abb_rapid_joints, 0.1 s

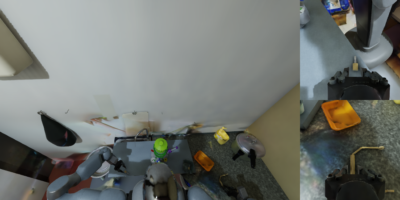R joints 36 -48 -100 90 40 -4 -40, 91 -627 20, 50 8 -86, 18 -98 2, 28. L joints -19 -10 80 -106 -13 -16 64, 257 274 54, -25 -43 -87, -85 53 -2, 33. Camera -41 38 1313, 70 -3 -72, -5 -100 -1
T_ROB_R: MoveAbsJ [36.0,-47.7,-100.5,90.3,39.6,-4.0,-40.1], vmax, fine, tool0;
T_ROB_R: g_MoveTo 28.4;
T_ROB_L: MoveAbsJ [-19.0,-9.9,79.6,-105.7,-13.2,-16.3,63.8], vmax, fine, tool0;
T_ROB_L: g_MoveTo 32.9;

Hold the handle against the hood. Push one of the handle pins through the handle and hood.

T_ROB_R: MoveAbsJ [36.7,-47.2,-101.3,89.9,39.5,-4.1,-39.5], vmax, fine, tool0;
T_ROB_R: g_MoveTo 28.2;
T_ROB_L: MoveAbsJ [-18.3,-10.5,80.1,-105.5,-12.7,-16.2,62.9], vmax, fine, tool0;
T_ROB_L: g_MoveTo 33.7;
